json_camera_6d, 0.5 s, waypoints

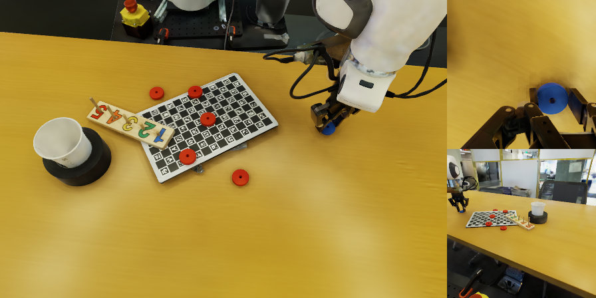R 245 -59 615, -2 44 90, 94 -31 17, 36. Camera 543, 1 -45 -90
{"arm": {"position": [0.245, -0.059, 0.615], "rotation": [-0.352, -0.843, 0.408, 0.936, -0.308, 0.170], "gripper": 0.036}}

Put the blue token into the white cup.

{"arm": {"position": [0.071, -0.071, 0.526], "rotation": [-0.253, -0.866, 0.432, 0.967, -0.223, 0.120], "gripper": 0.000}}
